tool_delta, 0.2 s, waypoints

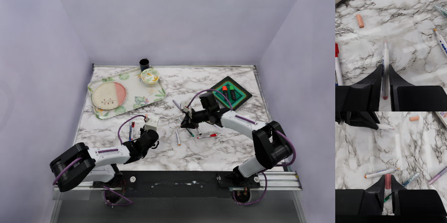R 86 865 419, -85 52 3, 6 4 100, 11. L -80 922 390, 18 54 82, 97 4 -24, 13. Camera 966, 1 87 50, 100 -1 0

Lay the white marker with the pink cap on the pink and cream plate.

R503504504499501498489 L549508481494504499487
